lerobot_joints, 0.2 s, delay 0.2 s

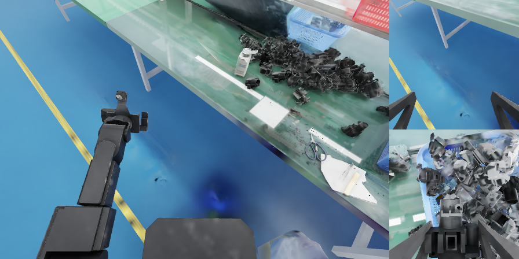R joints -38 41 -37 -47 -2 -4 70, 517 -756 236, 28 -42 -86, -83 -56 0, 59. L joints 5 -9 -1 87 0 1 -35, 601 269 102, 84 9 -54, 1 -99 -16, 99. Torso joints 20. Base. Camera 220 26 617, 52 1 -85, 1 -100 0
{"right_j1.pos": -37.8, "right_j2.pos": 40.6, "right_j3.pos": -36.7, "right_j4.pos": -47.5, "right_j5.pos": -1.8, "right_j6.pos": -4.2, "right_j7.pos": 70.2, "right_grip.pos": 59, "left_j1.pos": 4.8, "left_j2.pos": -8.7, "left_j3.pos": -0.8, "left_j4.pos": 86.9, "left_j5.pos": -0.2, "left_j6.pos": 0.6, "left_j7.pos": -34.6, "left_grip.pos": 99, "t1.pos": 20.3, "forward.pos": 0.0, "left.pos": 0.0, "turn_left.pos": 0.0}

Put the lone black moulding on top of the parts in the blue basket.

{"right_j1.pos": -38.0, "right_j2.pos": 40.6, "right_j3.pos": -36.4, "right_j4.pos": -46.5, "right_j5.pos": -1.9, "right_j6.pos": -4.2, "right_j7.pos": 68.6, "right_grip.pos": 49, "left_j1.pos": 4.8, "left_j2.pos": -8.7, "left_j3.pos": -0.8, "left_j4.pos": 86.9, "left_j5.pos": -0.2, "left_j6.pos": 0.6, "left_j7.pos": -34.6, "left_grip.pos": 99, "t1.pos": 20.3, "forward.pos": 0.0, "left.pos": 0.0, "turn_left.pos": 0.0}
